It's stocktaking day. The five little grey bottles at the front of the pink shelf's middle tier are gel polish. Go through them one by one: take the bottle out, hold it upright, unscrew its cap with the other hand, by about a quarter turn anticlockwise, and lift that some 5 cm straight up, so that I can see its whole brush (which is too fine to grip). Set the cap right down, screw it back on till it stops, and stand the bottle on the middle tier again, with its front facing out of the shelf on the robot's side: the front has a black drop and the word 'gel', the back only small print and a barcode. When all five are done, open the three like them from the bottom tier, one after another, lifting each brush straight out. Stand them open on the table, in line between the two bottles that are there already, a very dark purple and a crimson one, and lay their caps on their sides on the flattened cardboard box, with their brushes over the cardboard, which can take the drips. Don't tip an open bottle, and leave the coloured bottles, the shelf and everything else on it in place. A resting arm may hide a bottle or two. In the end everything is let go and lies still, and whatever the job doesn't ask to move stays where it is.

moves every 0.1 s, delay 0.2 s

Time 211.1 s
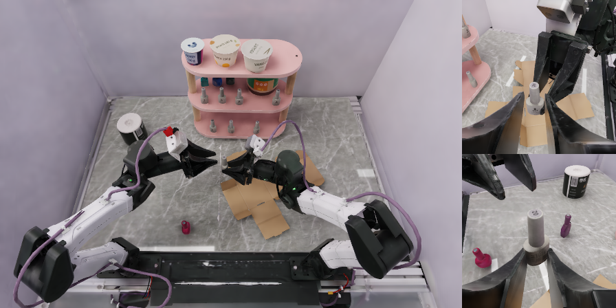C557 R495687363404497529529500596025 L490671361596494527527499404026

hold
L502500501
L504500502
L510500504
L515500506
L518503507
L519505508500499502500
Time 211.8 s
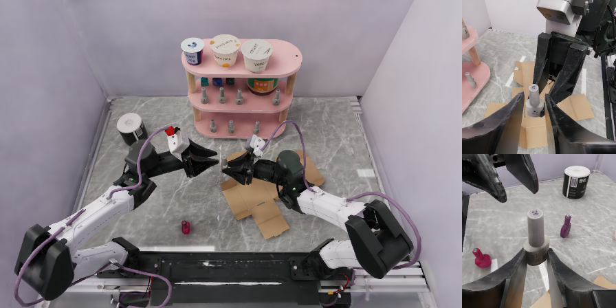C557 R495687363404497529529500596025 L492671361596494526526499403026

L514511507500499504500
L510514506500498506500
L504516505499498506500
L502517503498499506500
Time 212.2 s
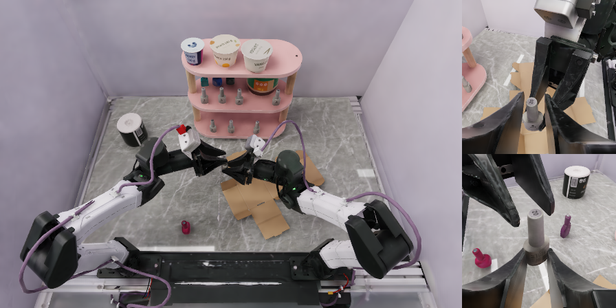C557 R495687363404497529529500596025 L497672363597496525525499403026

L500513502498499505500
L500510501498500504500
L500507501498500503500
L500506500
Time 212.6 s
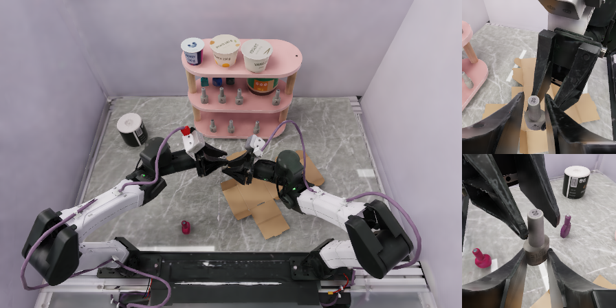C557 R495687363404497529529500596025 L498675363596500527527500404026

L500506500
L500506500
L500505500
L500504500
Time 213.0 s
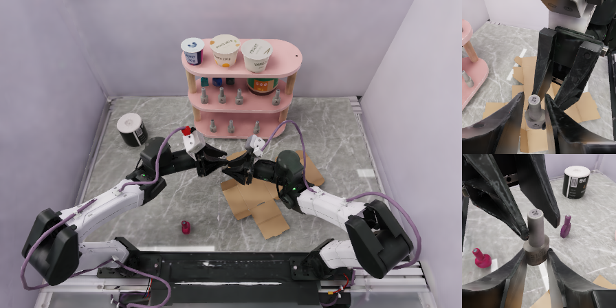C557 R495687363404497529529500596025 L498676363596501527527500404026

hold
hold
hold
hold
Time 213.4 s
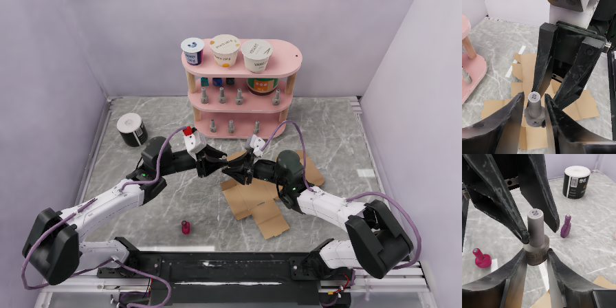C557 R495687363404497529529500596025 L498677363596502527527499404026

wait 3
L500499500500500500474
L500499500500500500474
L500499500500500500484
L500500500500499500488
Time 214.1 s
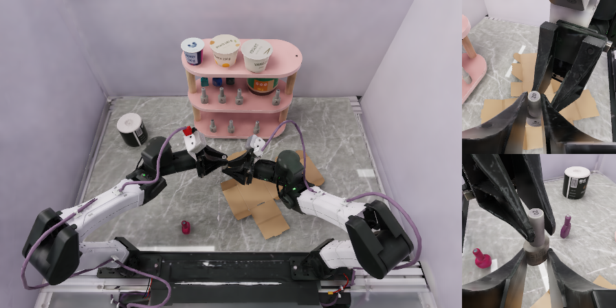C557 R495687363404497529529500596025 L498677363596503526526499404015

L500501500500499500488
L500502500500499500488
R500500501500499500490 L500503500500500500490
R500500501500498500490 L500504500500501500490
R499500500500491500490 L500504500500508500490
R498500499501484500490 L500503499500514500490
R497499499501475500490 L500503499500523500490
R496496498501469501490 L499500496501530499490
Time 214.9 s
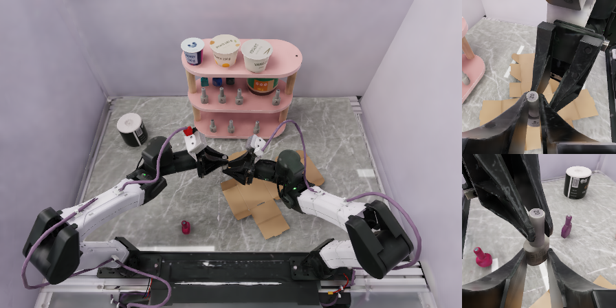C557 R495687363404497526526500596025 L499677363597503523523499403013

R496493495501464502490 L499496493502534498490
R496493490501462502490 L499496488502537498490
R497494487501465501490 L498495484502534498490
R498495485502469501490 L497495483501531499490
